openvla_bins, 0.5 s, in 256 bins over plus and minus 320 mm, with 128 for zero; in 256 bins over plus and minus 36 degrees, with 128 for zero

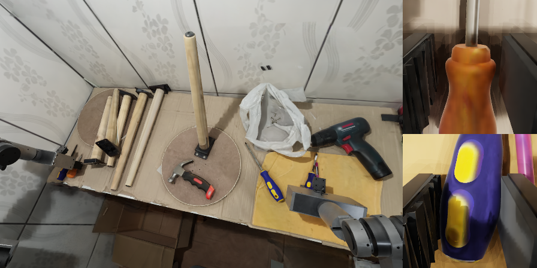R 314 169 581, 28 5 96, 95 15 -29, 28. L -505 122 794, 16 33 93, 97 13 -21, 32. Camera 681, -21 -39 -90

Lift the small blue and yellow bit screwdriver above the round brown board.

126 125 121 128 127 128 0 126 127 120 128 128 128 107
